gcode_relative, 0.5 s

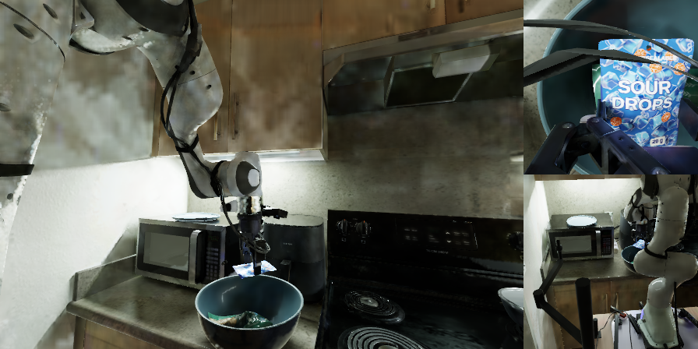R 546 -45 187, 4 -6 -100, -67 -74 1, 71. Camera -44 -309 423, 92 37 7, 37 -93 2

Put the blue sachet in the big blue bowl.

G91 G1 X4.4 Y-27.6 Z-45.9 A-0.1 B-0.2 C1.5 S30.9
